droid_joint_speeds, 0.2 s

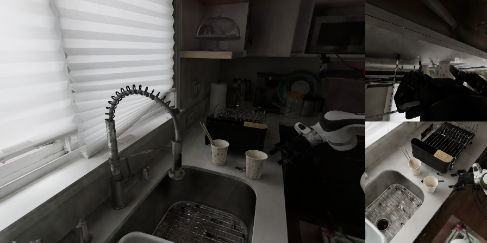R joints 24 -70 -98 -134 -18 132 -88, 291 -403 47, 73 37 -57, -45 89 0, 84. Camera 329 533 540, 41 -85 -35, -90 -43 1

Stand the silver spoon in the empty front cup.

[0.00, 0.00, 0.01, 0.01, -0.02, -0.03, 0.01, 0.00]
